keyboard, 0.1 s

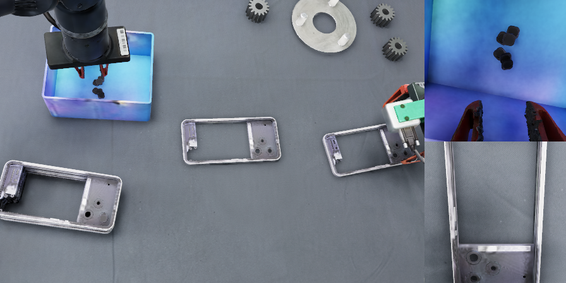R 433 621 258, -18 98 -3, -19 -1 98, 93. L -84 607 315, 0 100 2, 98 0 22, 24. Camera 696, 16 93 33, 99 -17 0

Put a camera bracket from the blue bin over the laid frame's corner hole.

R> d1 L> a1 f10 s2 x1
